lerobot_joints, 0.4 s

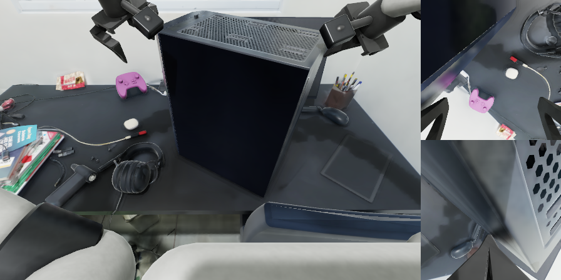R joints 39 116 84 -118 32 3 -64, 545 -214 405, 52 29 -81, 73 35 59, 0. L joints 37 136 77 -93 33 -19 -78, 577 238 409, 31 -10 -95, -73 61 -30, 90. Torso joints 690. Base. Camera 65 62 610, 70 0 -72, 0 -100 0
{"right_j1.pos": 38.6, "right_j2.pos": 116.0, "right_j3.pos": 83.5, "right_j4.pos": -117.5, "right_j5.pos": 32.0, "right_j6.pos": 3.4, "right_j7.pos": -63.7, "right_grip.pos": 0, "left_j1.pos": 36.8, "left_j2.pos": 135.9, "left_j3.pos": 76.5, "left_j4.pos": -92.9, "left_j5.pos": 32.9, "left_j6.pos": -18.7, "left_j7.pos": -78.3, "left_grip.pos": 100, "t1.pos": 690.5, "forward.pos": 0.0, "left.pos": 0.0, "turn_left.pos": 0.0}

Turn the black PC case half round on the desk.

{"right_j1.pos": 38.7, "right_j2.pos": 121.5, "right_j3.pos": 80.7, "right_j4.pos": -111.0, "right_j5.pos": 33.2, "right_j6.pos": -1.8, "right_j7.pos": -61.3, "right_grip.pos": 0, "left_j1.pos": 34.6, "left_j2.pos": 130.2, "left_j3.pos": 76.0, "left_j4.pos": -100.5, "left_j5.pos": 31.6, "left_j6.pos": -20.3, "left_j7.pos": -79.2, "left_grip.pos": 100, "t1.pos": 690.5, "forward.pos": 0.0, "left.pos": 0.0, "turn_left.pos": -0.2}
